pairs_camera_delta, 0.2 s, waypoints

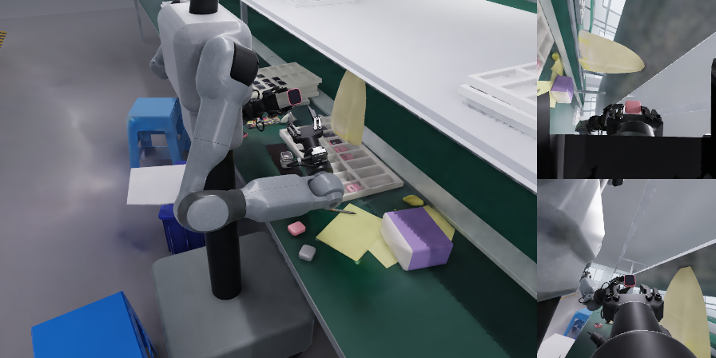R 96 -214 1235, -21 -80 55, 96 -27 -3, 61. L 77 -264 1276, 70 -6 -71, -28 -94 -20, 50. Camera 878, 0 -81 -59

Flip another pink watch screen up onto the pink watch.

R: grip=+1 | L: position x=+0 y=+1 z=-1 rotation rx=+0.0 ry=+0.1 rz=+0.3 grip=-25
